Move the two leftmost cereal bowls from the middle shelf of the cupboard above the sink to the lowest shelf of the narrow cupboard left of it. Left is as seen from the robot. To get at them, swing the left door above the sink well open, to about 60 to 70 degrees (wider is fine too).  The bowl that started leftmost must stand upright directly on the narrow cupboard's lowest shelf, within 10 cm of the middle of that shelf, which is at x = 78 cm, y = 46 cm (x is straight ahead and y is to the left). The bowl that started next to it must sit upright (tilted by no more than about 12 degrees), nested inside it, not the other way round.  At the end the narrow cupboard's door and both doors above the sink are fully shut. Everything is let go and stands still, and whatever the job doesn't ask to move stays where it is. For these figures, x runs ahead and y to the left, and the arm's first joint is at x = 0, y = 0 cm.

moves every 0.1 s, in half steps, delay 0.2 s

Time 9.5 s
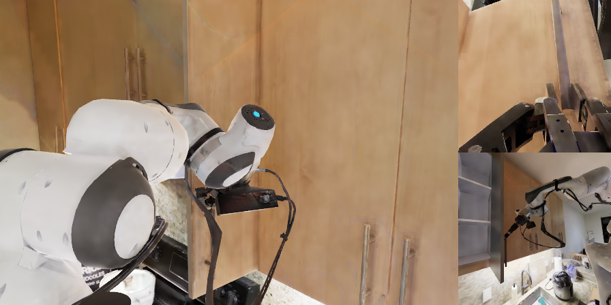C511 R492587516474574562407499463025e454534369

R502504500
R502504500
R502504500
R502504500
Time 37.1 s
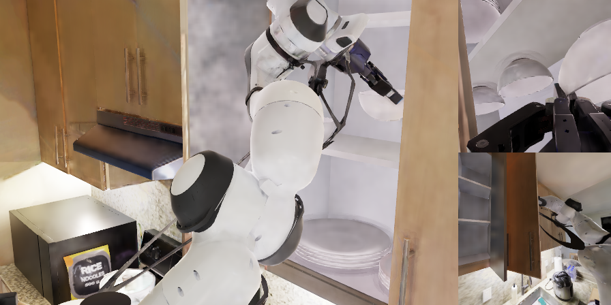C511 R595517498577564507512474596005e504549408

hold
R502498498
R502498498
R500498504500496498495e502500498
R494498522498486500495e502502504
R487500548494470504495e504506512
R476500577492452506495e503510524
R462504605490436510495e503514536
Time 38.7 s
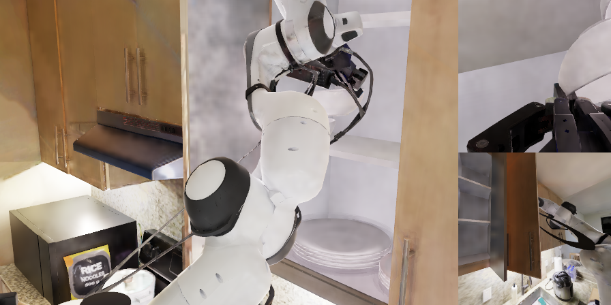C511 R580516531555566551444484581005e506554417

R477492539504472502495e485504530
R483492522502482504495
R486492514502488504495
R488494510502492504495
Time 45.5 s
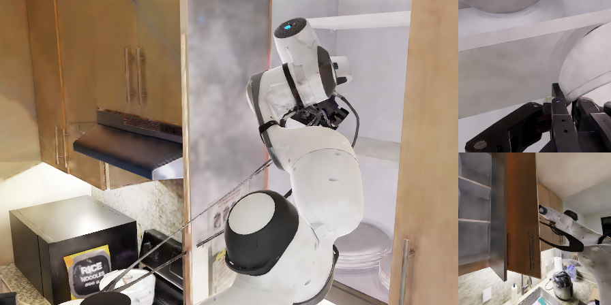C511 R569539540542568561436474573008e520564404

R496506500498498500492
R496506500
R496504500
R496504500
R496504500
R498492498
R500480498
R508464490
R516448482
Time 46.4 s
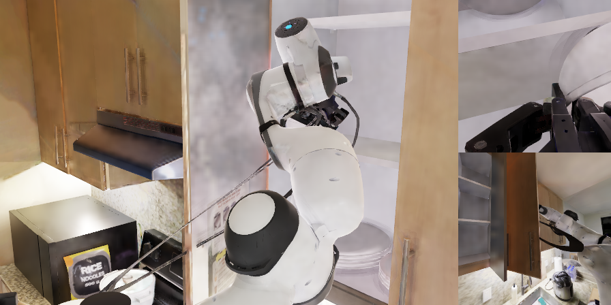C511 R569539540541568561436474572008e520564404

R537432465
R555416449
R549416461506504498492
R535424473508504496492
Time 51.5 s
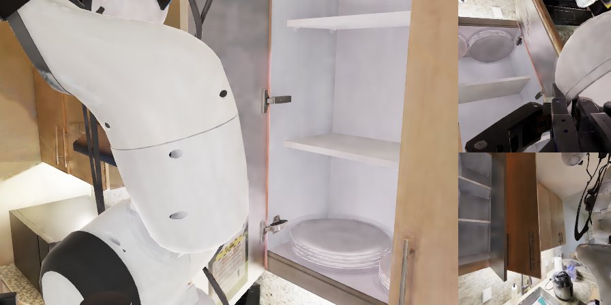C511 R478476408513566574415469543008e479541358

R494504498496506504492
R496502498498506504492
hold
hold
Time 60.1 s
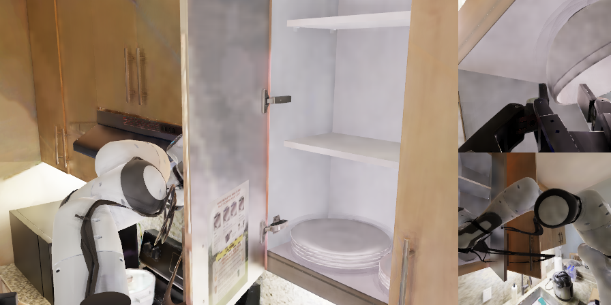C511 R525614582569568522502467594036e446561453

R498500494
R498496494
R498496494
R498496494
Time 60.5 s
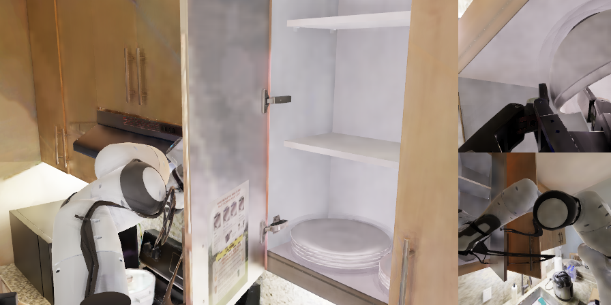C511 R525616583570568522502468595036e445562454

R492472490
R486448486
R459424471
R433408453
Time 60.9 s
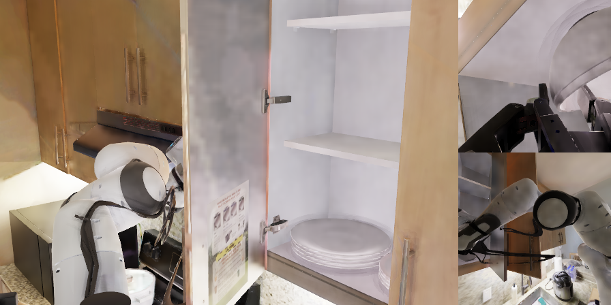C511 R525615582570568521503468595036e445562453

R441428455
R459458461
R487490468
R505506474
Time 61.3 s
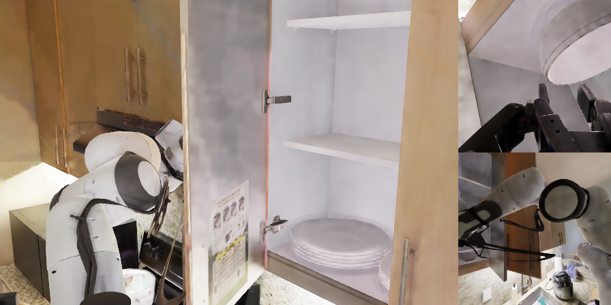C511 R517603580569569522504467594036e443557449

R512510478
R508506482
R502502486
R498500492
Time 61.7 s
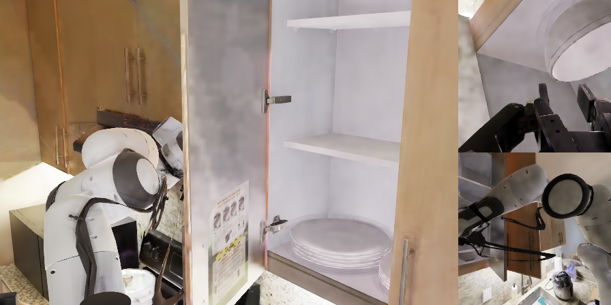C511 R516602578569569520504468595036e443556448

R498498496
hold
hold
hold
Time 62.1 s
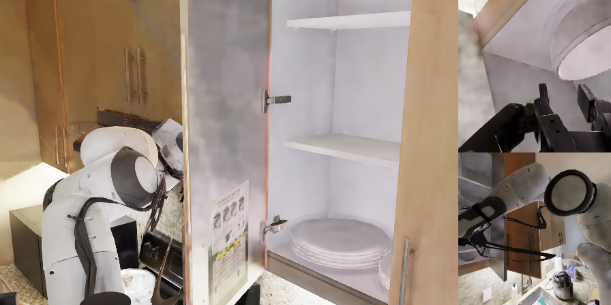C511 R516602576570569521503468595036e442554446

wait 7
R494498500498498500500e500498498
R476490491496498502500e500488488
R447478473492496506500e499474470
R413464450488494512500e503454444
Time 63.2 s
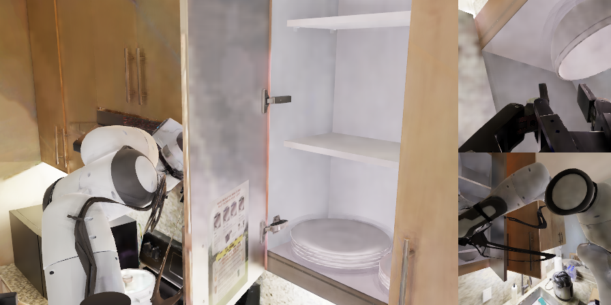C511 R516602576569569521503468595036e443553445

R378448421482492516500e508434418
R354436391478488520500e520418392
R337424362474484521500e533410369
R332416336470480521500e551410351
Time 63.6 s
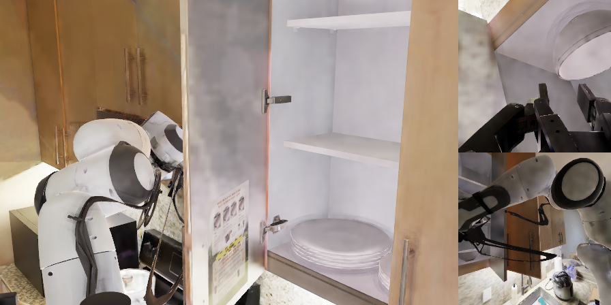C511 R505597572568571520501472596036e442549440

R336408312470476519500e572416338
R349402295470472515500e592426332
R373396281472468511500e612442329
R401394272476468505500e628460335
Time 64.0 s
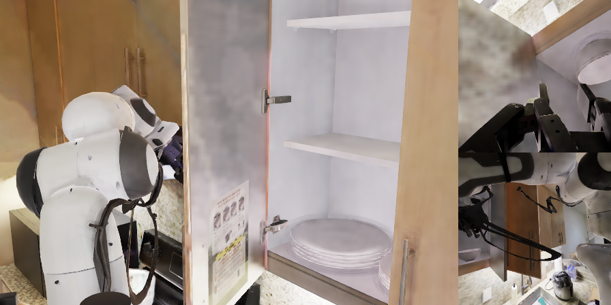C511 R480583552562577515495485599036e446538422

R431400270478466500500e645480345
R463410275482466498500e657500360
R491418286488468496500e661518378
R516428304492472494500e660532396
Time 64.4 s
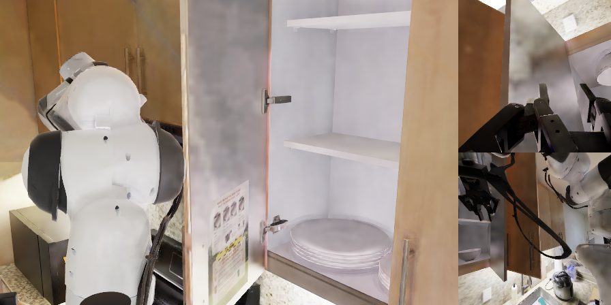C511 R464565521560579514483495598036e461532402

R534440325494476494500e650544417
R543454349496480494500e635550437
R545468377498482494500e615550453
R540480405498486494500e591544468
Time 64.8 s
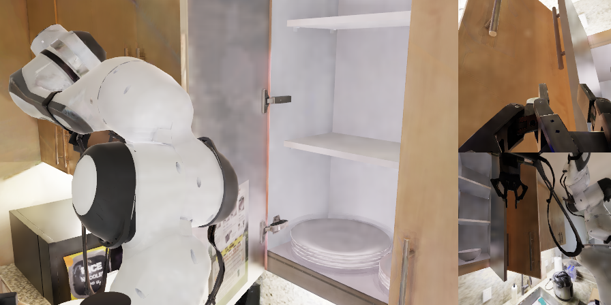C511 R465551494561577518472499596036e480535387

R531490435498490496500e566534481
R517498462496492496500e538520491
R508502480496494496500
R502502486496496496500
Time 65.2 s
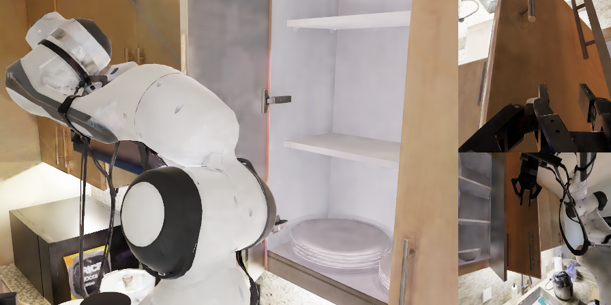C511 R470547481560577523468498595036e493541382

R500500488494496496500
R500496490496498496500
R502496490496498498500
R502496490
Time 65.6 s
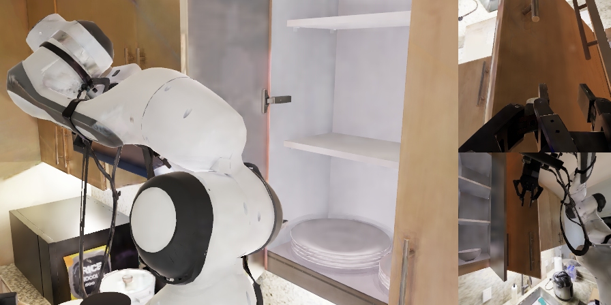C511 R471548480560576523467498594036e495542381

R502496492
R502496496
hold
hold
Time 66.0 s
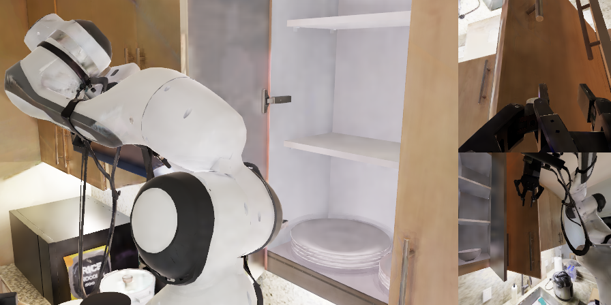C511 R471548479561576523466499594036e495542381

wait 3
R514498494
R528498485
R540498481
R543502477
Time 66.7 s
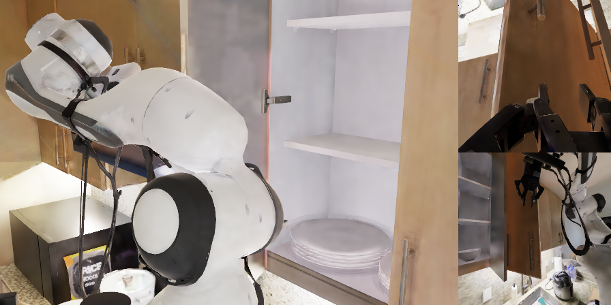C511 R472547478561576522466500594036e496542381

R545504475
R545508473
R555510469
R565510463
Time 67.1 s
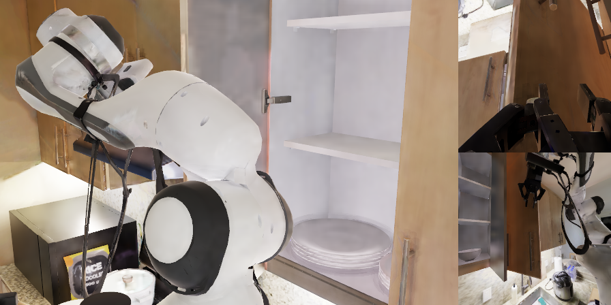C511 R477546475560577522466500594036e500545380

R583510456500502496500
R595510452
R589510454
R591510456502504496500
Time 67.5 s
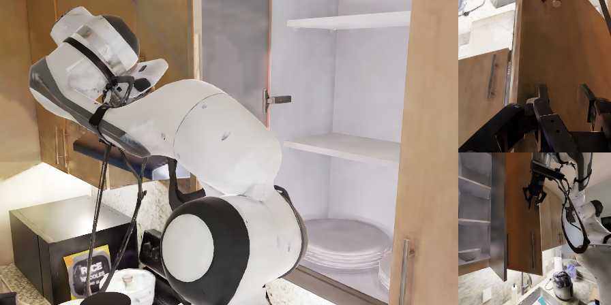C511 R485546471560577522466500594036e505549376

R593510458
R585510464
R589510466500504496500
R593510470
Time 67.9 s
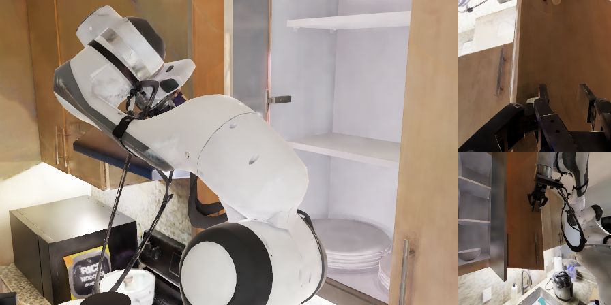C511 R498546467560577522467499594036e510555371

R587512476
R592512480
R596512484500504498500
R588512486
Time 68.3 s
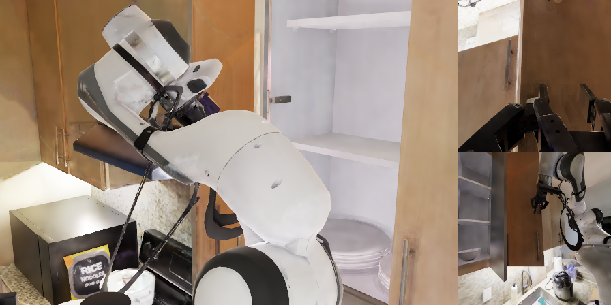C511 R510546463561577521467499595036e514560367

R592512492
R588510496
R584508500500502498500
R560504503
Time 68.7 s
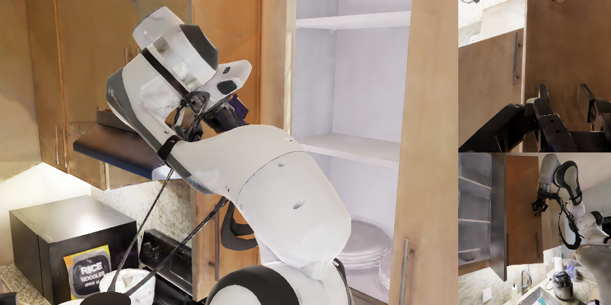C511 R523547461561577520469500595036e517565364

R550502507
R542496509
R540494511
R538494511
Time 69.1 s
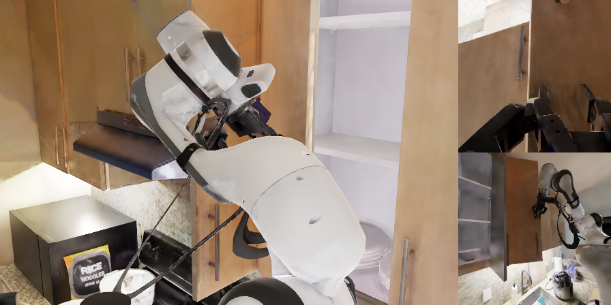C511 R533548460561577518470501595036e519568363

R534494509
R532494509
R528494509
R528494509
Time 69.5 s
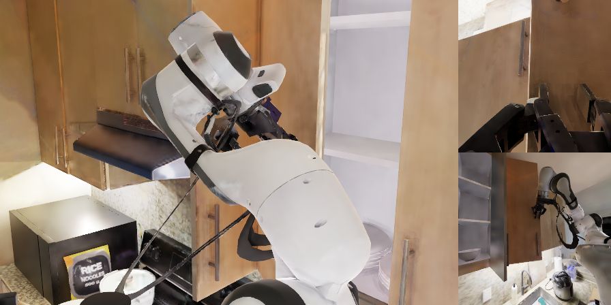C511 R537548461561577518470501595036e519569363

R526494507504502498500
R522494508
R516494506
R512494506
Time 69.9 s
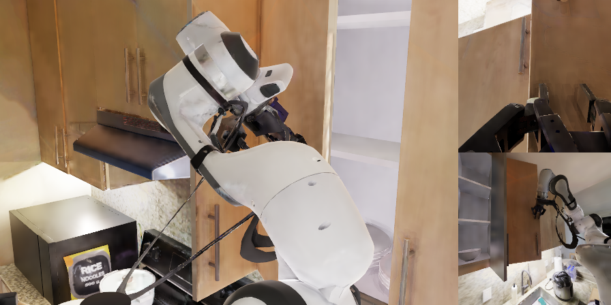C511 R540548462561577518470501596036e519569363

R508494506
R508494506
R508496504
R504498502
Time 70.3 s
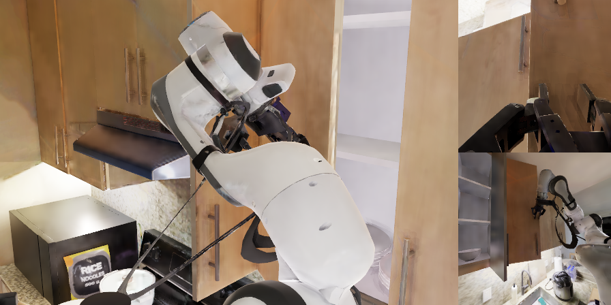C511 R541548462562577518471501596036e519570363

hold
hold
R496500502
R496500500
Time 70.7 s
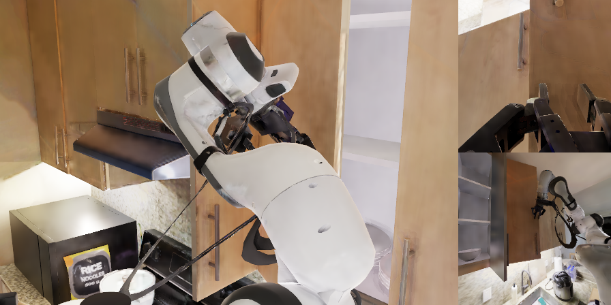C511 R543547462562576520470499596036e519569361

hold
hold
hold
hold
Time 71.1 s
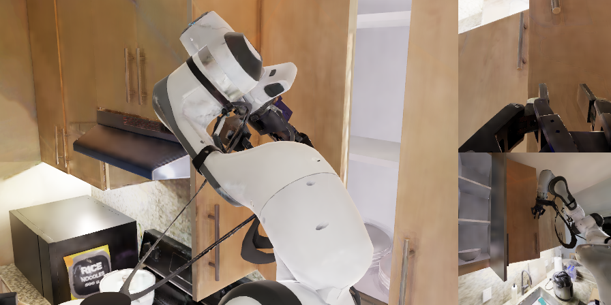C511 R542547463562576519471500596036e518569362

hold
hold
R494502508500496500500e500502500
R483500530502486498500e498500498
